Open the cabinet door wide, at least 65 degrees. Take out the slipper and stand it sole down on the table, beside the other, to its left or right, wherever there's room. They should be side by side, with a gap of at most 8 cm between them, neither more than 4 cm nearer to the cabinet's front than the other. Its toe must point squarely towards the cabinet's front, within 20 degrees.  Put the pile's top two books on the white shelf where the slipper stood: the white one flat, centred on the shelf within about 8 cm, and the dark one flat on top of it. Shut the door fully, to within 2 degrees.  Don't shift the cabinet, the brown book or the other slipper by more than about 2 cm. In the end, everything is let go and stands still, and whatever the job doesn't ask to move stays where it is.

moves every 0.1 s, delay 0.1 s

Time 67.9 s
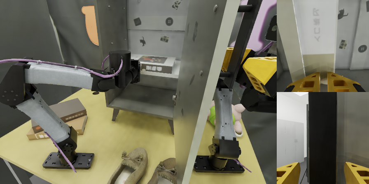C528 R538517309410460482480501598050 L500552418528503596501400503004

L499502500
hold
L495498486
L490495472
L487493466
L473495470499501504505
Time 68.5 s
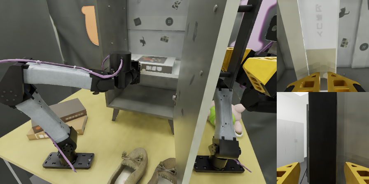C528 R538517309410460482480501598050 L501552412531504595502400503004

L460504480498501511505
L453515487495504518510
L453526490494507523508
L468529493494507521505
L471535493493508523508
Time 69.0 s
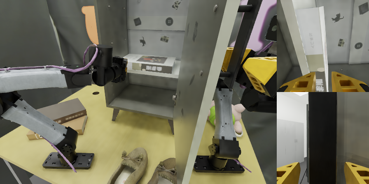C528 R538517309410460482480501598050 L483549407533510594512401506016

L472538491491510525508
L474534491492510522500
L468531490492509522508
L467530490491509522507
L471527491492508521500
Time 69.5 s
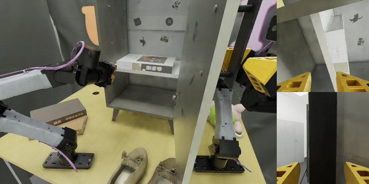C528 R538517309410460482480501598050 L471559406535528589535407515030

L469524490492507521508
L467522489491507521508
L473518491493506518500
L471519492492505519507
L470520492490504521507
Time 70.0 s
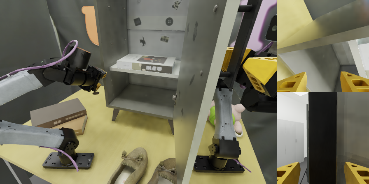C528 R538517309410460482480501598050 L458568405529545584554420525040

L466520496489502523510
L467520497488502523507
L472523501485503524510
L475524505484504524507
L476523510483505523511
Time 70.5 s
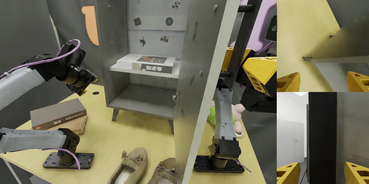C528 R538517309410460482480501598050 L442576406507565576570442543056

L476522513483505522507
L476520517483505521510
L477519520483506520507
L476519523482506519510
L474519525483506518507
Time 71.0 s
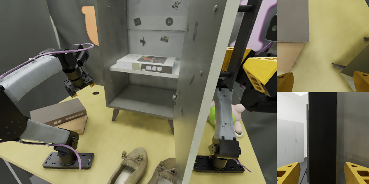C528 R538517309410460482480501598050 L430586413487582555579475556072

L482512518488507513500
L482512519488507513500
L480510522488507514500
L482508521490505512500
L480514523488505514500
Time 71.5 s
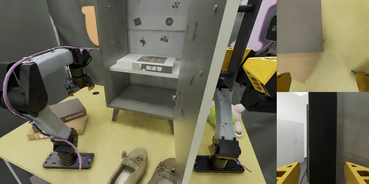C528 R538517309410460482480501598050 L423594422478590537583498556076

L478514525488505516500
L479510523490505516500
L478515524488505517500
L477516526487505518500
L480512524490504517500
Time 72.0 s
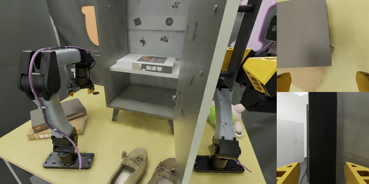C528 R538517309410460482480501598050 L418601431467592523584517551076

L480516524488505518500
L480517525488505520500
L482512524490505518500
L483518523488506520500
L484518524487506522500
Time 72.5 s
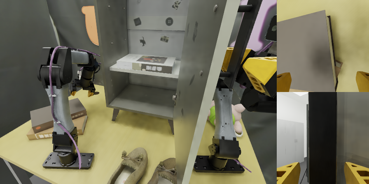C528 R538517309410460482480501598050 L413609441454588511582537544076

L487513520489506519500
L488515516488506521500
L490514513487507522500
L492513514487508523500
L493515510486508523500
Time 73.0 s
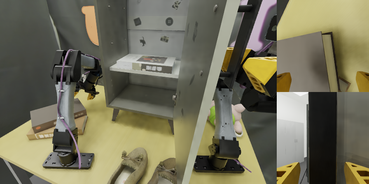C528 R538517309410460482480501598050 L408618451439580503575555537076

L493511503486508523500
L493507502487507522500
L494504501488508521500
L495503500489508520500
L496502497489507520500
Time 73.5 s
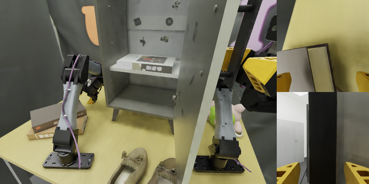C528 R538517309410460482480501598050 L406624453427568498565571526076

L497502498489507520500
L498501498489508519500
L498501497490508519500
L499499496490508518500
L499499496490508518500
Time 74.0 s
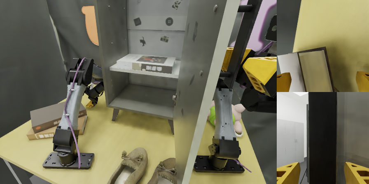C528 R538517309410460482480501598050 L405627453418557496556581517076

L500500496490508518500
L500499496490508517500
L500498496490509517500
L500498497490509517500
L501497497491508515500
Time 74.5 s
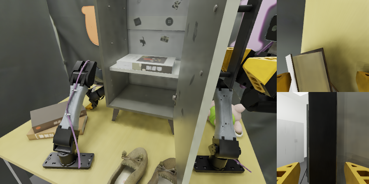C528 R538517309410460482480501598050 L405629453412547497547588509076

L501497496492507512500
L502495496493506510500
L502495497494505509500
L502495496494505508500
L502495496494505508500
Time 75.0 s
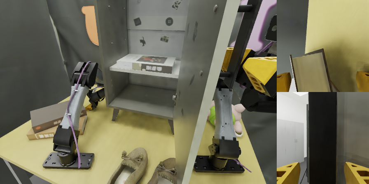C528 R538517309410460482480501598050 L404629452410543497543590506076

L502496497495505507500
L501498497496503505500
L499500497497502503500
L498501497
L499501498
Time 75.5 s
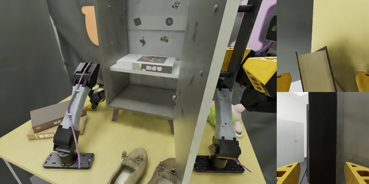C528 R538517309410460482480501598050 L405628452407537500537593500076

hold
hold
hold
L494500500
L488499499
L483498500
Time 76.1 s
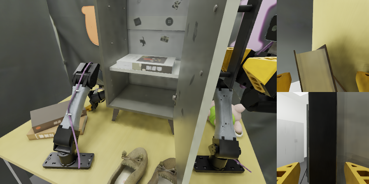C528 R538517309410460482480501598050 L404628451407536500536593497076

L480497503503499499500
L476497502505498497500
L475497503505498497500
L477496503506498496500
L480496506506498496500
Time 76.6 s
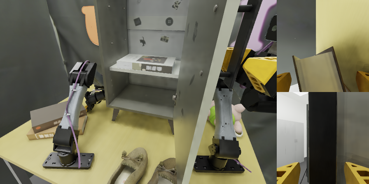C528 R538517309410460482480501598050 L397628450406534499534594494076

L486496506507499496500
L491496507507499496500
L495496506507499496500
L496496506507498496500
L496496506508498496460
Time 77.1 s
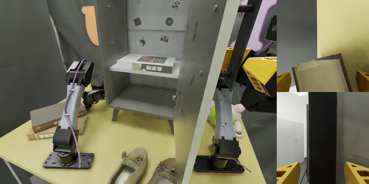C528 R538517309410460482480501598050 L395628450406534500534594493076

L496496506508498496460
L497495504506498496460
L498498499504497494460
L499499499503497495460
L500501499501498496460
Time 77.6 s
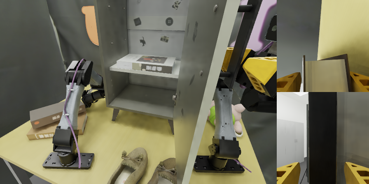C528 R538517309410460482480501598050 L394626452406534502534594500051

L499490498499499498490
L499478498497500501490
L496465499498502504490
L494455500497503508490
L491449498494506513490
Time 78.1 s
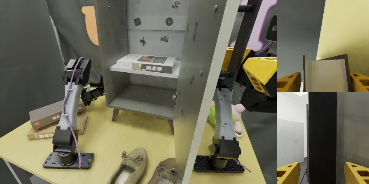C528 R538517309410460482480501598050 L393622452407537502537593506051

L488444498489509518490
L487446498488511521460
L486449501489512523460
L487454505492511523460
L490456509495510524460
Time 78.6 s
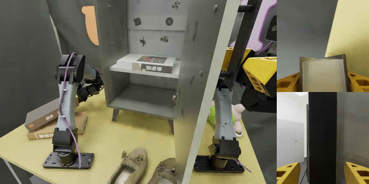C528 R538517309410460482480501598050 L389615449407536507536593498044

L492454510497508524460
L493452510500506525460
L493450508502503525490
L492448504503501525490
L490447500503498525490
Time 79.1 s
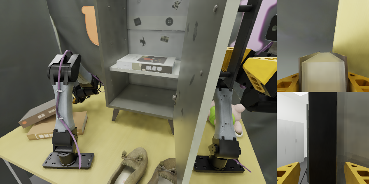C528 R538517309410460482480501598050 L387615452408533521532594491043

L488444496502495526490
L486443493502492526490
L485442490503490526490
L484440489504490524490
L484439488506490522490
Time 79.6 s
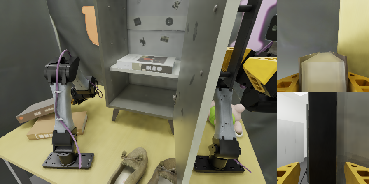C528 R538517309410460482480501598050 L384616453409527531524596485043

L484436489509492521490
L485434490511493520490
L486430491514494521490
L487425492516496521490
L491429493517494518490
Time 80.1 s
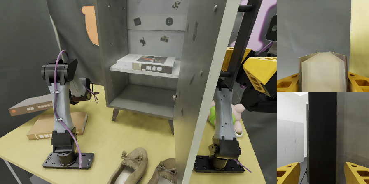C528 R538517309410460482480501598050 L379611453409516539510598483043

L494436493516492514490
L497442493516490510490
L499449493515490508490
L499451492514490508490
L499451492514490508490
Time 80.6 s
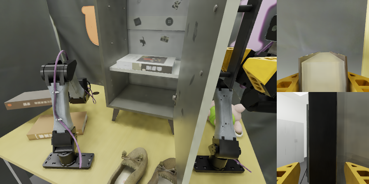C528 R538517309410460482480501598050 L378607453409511541505599485043

L499453492514490507490
L498460492514490506490
L498469493512491504490
L499479497509494503490
L501488500507497502490
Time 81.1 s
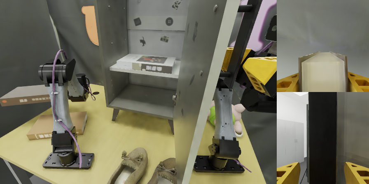C528 R538517309410460482480501598050 L376597450405502532500600494043

L502494502504500501490
L502499504502502500490
L502504506499504499490
L502506506498504499490
L501505506498504499490
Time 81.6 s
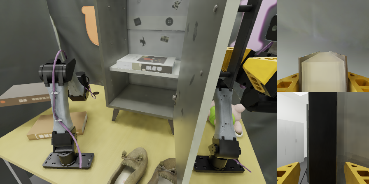C528 R538517309410460482480501598050 L376594449404499529499600499043

L501505505498504499490
L501505505498503499490
L501505505498503499490
L501504503
L500502502
hold
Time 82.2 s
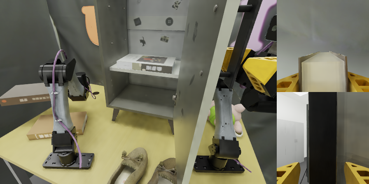C528 R538517309410460482480501598050 L377595451406500533499600497043

hold
L499499498
L499498498
L499498498
L499498498
L499499498
L499499498
L500499498
L500499498
L500482485501500501490
L500465472501502502490
L500451459500503502490
